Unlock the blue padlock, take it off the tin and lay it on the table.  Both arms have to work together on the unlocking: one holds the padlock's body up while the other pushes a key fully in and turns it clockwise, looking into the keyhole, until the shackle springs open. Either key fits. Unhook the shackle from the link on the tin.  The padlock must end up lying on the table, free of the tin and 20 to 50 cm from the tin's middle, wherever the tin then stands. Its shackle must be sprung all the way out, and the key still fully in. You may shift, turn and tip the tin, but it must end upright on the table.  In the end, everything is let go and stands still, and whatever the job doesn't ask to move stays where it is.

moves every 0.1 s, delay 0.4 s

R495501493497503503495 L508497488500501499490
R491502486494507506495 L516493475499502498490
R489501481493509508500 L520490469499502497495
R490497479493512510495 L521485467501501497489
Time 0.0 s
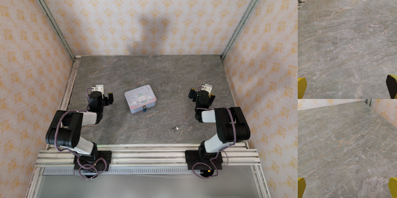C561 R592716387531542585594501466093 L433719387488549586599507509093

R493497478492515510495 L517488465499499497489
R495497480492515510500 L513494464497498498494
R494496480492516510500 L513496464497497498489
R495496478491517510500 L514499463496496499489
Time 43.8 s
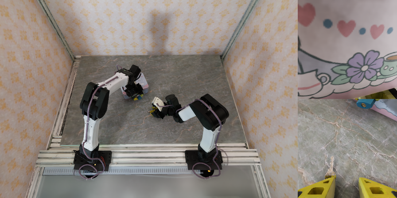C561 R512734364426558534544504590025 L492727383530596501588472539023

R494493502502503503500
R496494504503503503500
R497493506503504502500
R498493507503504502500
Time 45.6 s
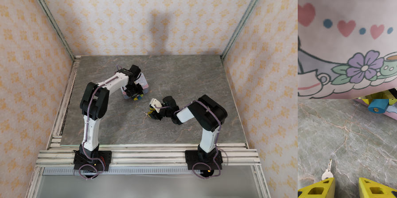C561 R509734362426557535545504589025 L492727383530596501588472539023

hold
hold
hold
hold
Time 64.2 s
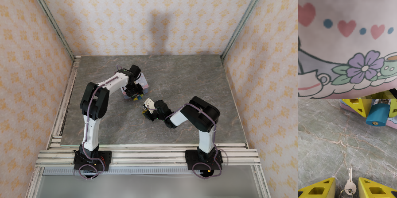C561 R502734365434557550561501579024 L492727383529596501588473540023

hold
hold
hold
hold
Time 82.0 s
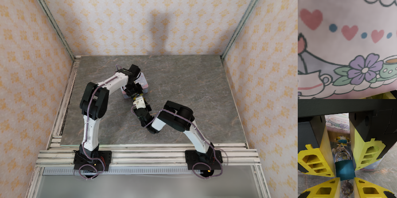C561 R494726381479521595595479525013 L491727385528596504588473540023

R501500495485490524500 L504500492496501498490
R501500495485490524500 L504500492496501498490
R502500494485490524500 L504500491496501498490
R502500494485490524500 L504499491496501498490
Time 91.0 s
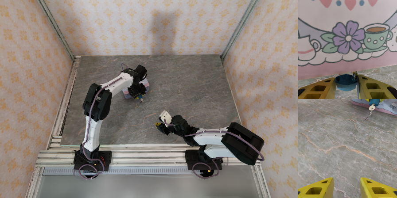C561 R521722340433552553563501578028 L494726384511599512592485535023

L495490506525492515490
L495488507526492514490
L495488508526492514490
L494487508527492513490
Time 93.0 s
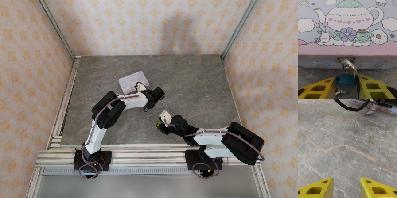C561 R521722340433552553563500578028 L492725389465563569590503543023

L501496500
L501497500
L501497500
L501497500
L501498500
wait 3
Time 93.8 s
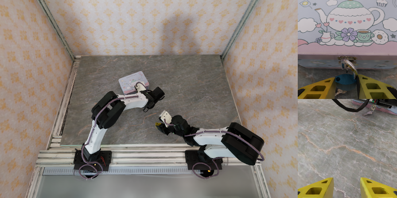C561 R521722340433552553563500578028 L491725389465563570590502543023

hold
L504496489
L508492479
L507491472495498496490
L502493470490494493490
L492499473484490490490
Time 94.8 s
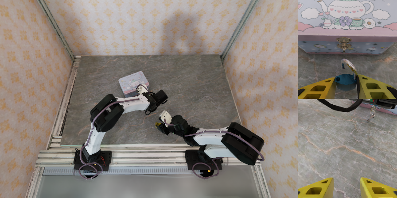C561 R521722340433552553563500578028 L495721380469568567590498544023

L492505473478488484490
L493506471477489484490
L492508470477489485490
L491509468476489485490
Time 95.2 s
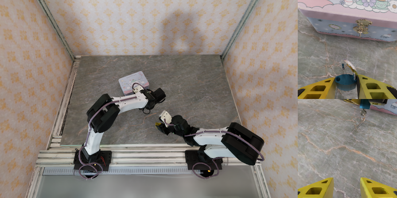C561 R521722340433552553563500578028 L493722374474582551584494554023

L490511466475489485490
L491511465475489485490
L492510464475489485490
L493509464474489485490
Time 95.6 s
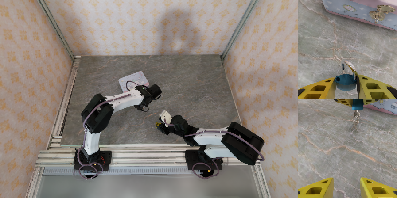C561 R521722340433552553563500578028 L493722368484592535577489563023

L494508464474490484490
L495508465474490484490
L496508465474490484490
L500510469475491482490
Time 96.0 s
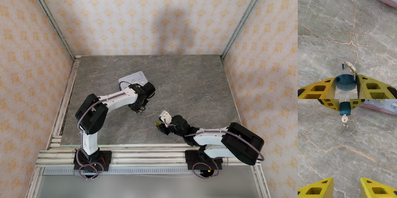C561 R521722340433552553563500578028 L491723361496599516569491572023

L502511472475492481490
R485505499500498501500 L506514479477495479490
R473509499501496501500 L510515487480497478490
R472510499501496501500 L512513490484500481490
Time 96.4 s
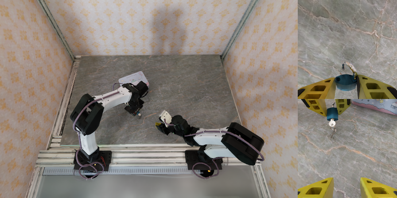C561 R521722340433552553563500578028 L488726354509600498561496579023

R473505503502498503500 L512514491487501486490
R475497507504500506500 L512516490489502491490
R475500508503500505500 L510517490490502494490
R482502505501501503500 L507516490491502496490
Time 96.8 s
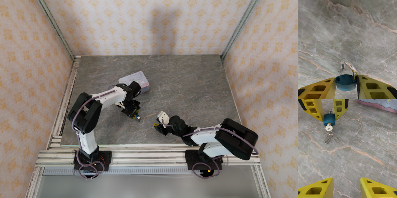C561 R516727339432554549559500581028 L488728352526595485556498583023

R486502505 L504516490491502497490
R488503505 L503515490491501498490
R490508505 L502516490491501498490
R492510505 L502516490491501498490
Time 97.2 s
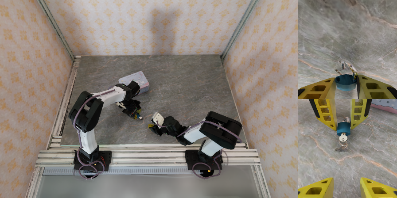C561 R509727340429550549556500583028 L490730352531594483556497583023

R493509504 L502515490491501498490
R495507502 L503516490491501498490
R497506501 L503517490491501498490
R499507500 L503517490491501498490
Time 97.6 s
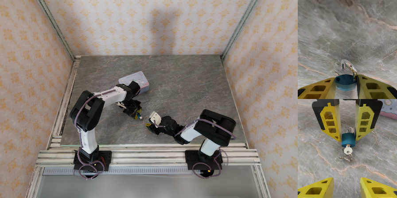C561 R506727342428548550556499583028 L491731352531593483556497583023

R500508501498502500500 L503515489492501498490
R500508500498502499500 L503513489492501498490
R500508500498502499500 L502512488491501498490
R500506500 L502512488491501498490
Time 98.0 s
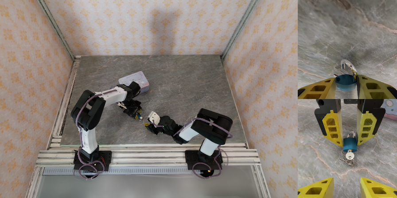C561 R504727342427547550556499583028 L491732353531593482556497583023

R500503501 L502512488491501498490
L502509489492501498490
L501506492494501499490
L499503494496500500490
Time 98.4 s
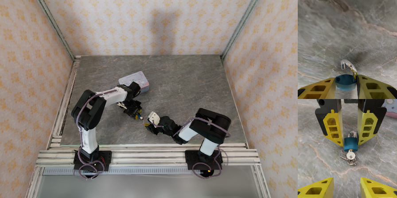C561 R504728342428548550557499582028 L491733352531593482556497583023

L499500496
L498499497
L498500498
L498500498
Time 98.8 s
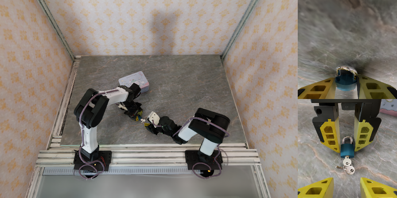C561 R504728342429549551558500582028 L492736350533592476557501582023

L498500499
hold
hold
hold
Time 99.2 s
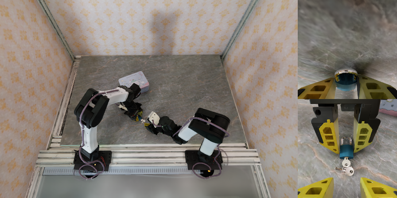C561 R504728342429549551558500582028 L492736350533591476557501582023

hold
hold
R492503503500500500493
R486505506500500500493 L500501501
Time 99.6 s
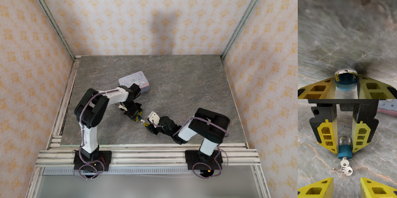C561 R504728342429549551558500582028 L492736350532591475557502582023

R483505508 L500502501
R486504506 L500502501
R489503505 L500502501
R491504503 L500503501
R492504503 L500503501
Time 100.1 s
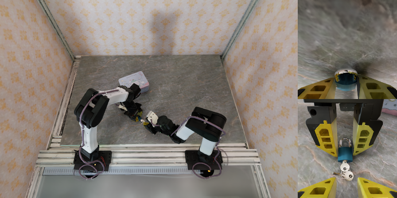C561 R501730344429549550558500582022 L492736350532591475557503582023

R495502502 L500503501
R496503502 L500503500
R497505501 L500503500
R497506501 L500503501
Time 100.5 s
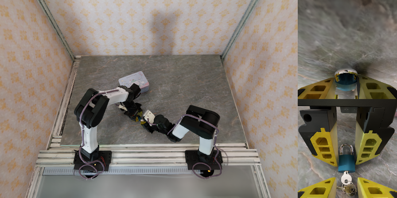C561 R498732346429549550558500582022 L492736350532591475557503582023

R498504500 L500503501
R499502499 L500503501
R500502499 L500503500
R500502498 L500503501
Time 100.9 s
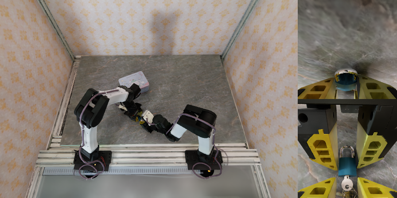C561 R496733347429549551558500582022 L492736350532591475557503582023

R500502498 L500503501
R500502498 L500503501
R500502498 L500503501
R500502499 L500503501
R500502499 L500503500
R500502498 L500503500
R500502498 L500503500
R501502499 L500503501
R501502499 L500503501
R500502499 L500503501
R500502499 L500503501
R501502499 L500503501
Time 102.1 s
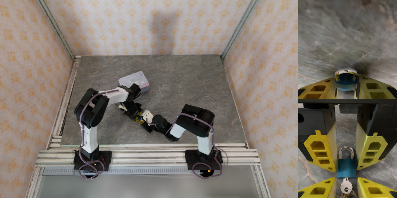C561 R496733347429548551558500581022 L492736350532591475557503582023

R501502499 L500503501
R501502499 L500503500
R501502499 L500503500
L500503501
L500503501
L500503501
L500503500
L500503500
L500503501
R501501499499500499489 L500501501
R501501499499500499489 L500500501
R500501499499500499493
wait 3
R501501500500500499506
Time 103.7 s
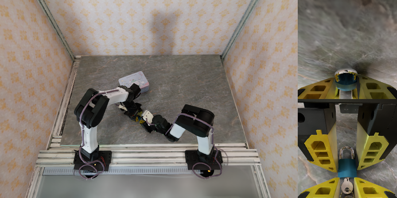C561 R496733347429548551558500581014 L492736350532591475557503582023

hold
R500500500
R498500502
R496499503
R497499502
R497499502
R498499502
R498499502
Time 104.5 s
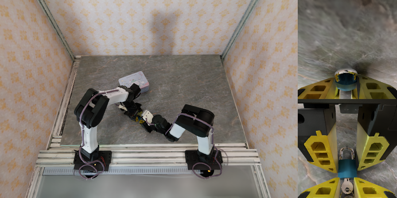C561 R496733347429548551558500581013 L492736350532591475557503582023

R498499502
R498499502
R498499502
R498499502
R498496502
R498494501
R498493501
R498491501
R498491501
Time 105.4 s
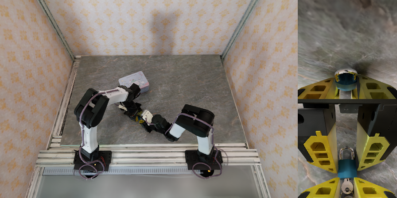C561 R496733347429549551558500581013 L491736350532591475557503582023

R498492501
R498492501
R498491501
R498492501
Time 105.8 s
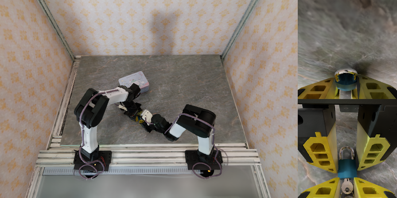C561 R496733347430551551558500581013 L491736350532591475557503582023

R498492501
R498492502501500503500
R498492502501500503500
R498492502502500503500
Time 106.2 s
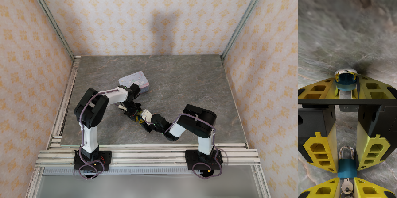C561 R496733347430551550558500581013 L491736350532591475557503582023

R497492502502500503500
R497493502502500503500
R497493502502500503500
R497493502502500503500
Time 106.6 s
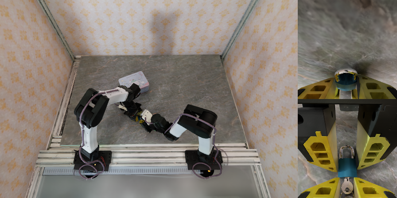C561 R496733347431552550558500581013 L491736350532591475557503582023

R497493502502500503500
R497493502502500503500
R497493502501500503500
R498493502501500503500
R498494502501500503500
R498494502501500503500
R498494502
R498494501
R498494501
R498494501
R498495501
R498495502
R496497502
R495500503
R495500503
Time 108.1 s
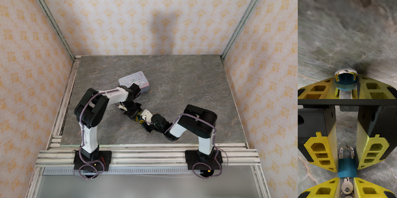C561 R496733347430551550558500581013 L492736350532591475557503582023

R495499503
R494500502
R494500502
R495500502
R495500503
R495501502
R503517498497500494500
R507523497496500491500
R500500500500500500500
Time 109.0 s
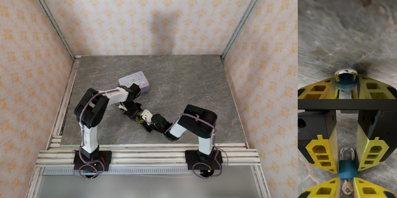C561 R493728348426544552558501582010 L492736350532591475557503582023

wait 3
R505502497499500498514
R510502494498500497500
R509503493498500497496
R512504490498499495500
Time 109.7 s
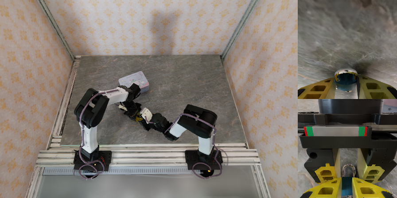C561 R493727349426542552558501582010 L492736350532591475557503582023

R515506488497499494504
R519509487496499492506
R519516487495499491500
R520521486494500489504
